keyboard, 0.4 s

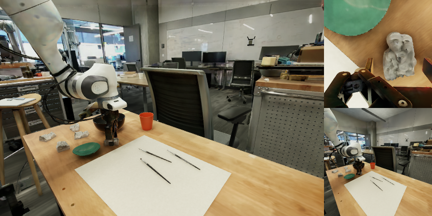R -234 372 663, 0 100 0, -10 0 99, 73. Camera 387, -1 31 95, 100 2 0

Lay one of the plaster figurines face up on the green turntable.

> f1 x6
